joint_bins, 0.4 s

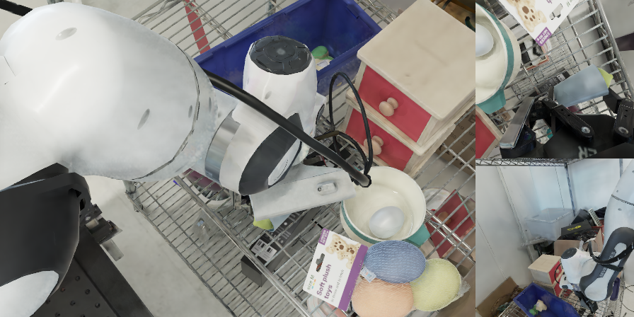R joints -7 43 8 -111 -23 150 -48, 597 -2 15, -3 -11 -99, -93 38 -1, 80. Camera 328 -250 885, 27 36 -89, 79 -61 0

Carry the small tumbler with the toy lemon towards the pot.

128 129 128 129 128 126 127 255
